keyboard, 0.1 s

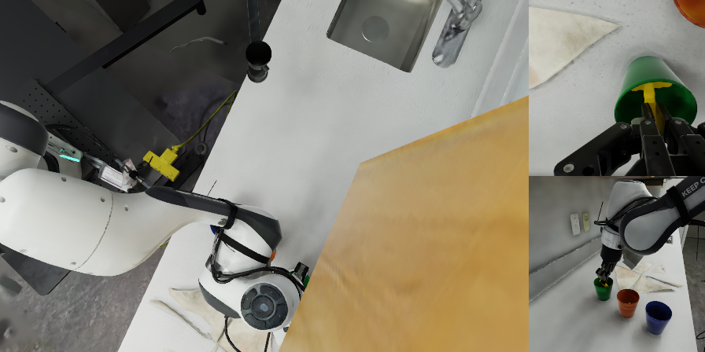R 73 880 -206, 22 97 -14, 48 2 88, 9. Camera 966, 0 100 7, 100 0 0

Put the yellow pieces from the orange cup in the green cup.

> f1 x9
